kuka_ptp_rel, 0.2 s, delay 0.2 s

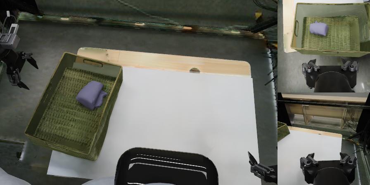R joints -118 73 72 137 23 -31 -37, 296 -333 241, 79 20 -58, 26 -96 3, 90. L joints 140 31 -76 -58 -33 -19 65, 500 468 178, -2 -28 -96, -100 10 0, 90. Camera 4 19 1130, 45 5 -89, 11 -99 0

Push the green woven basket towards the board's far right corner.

L: PTP_REL {A1 1.04, A2 1.09, A3 -0.21, A4 2.22, A5 -0.28, A6 -2.26, A7 0.47}
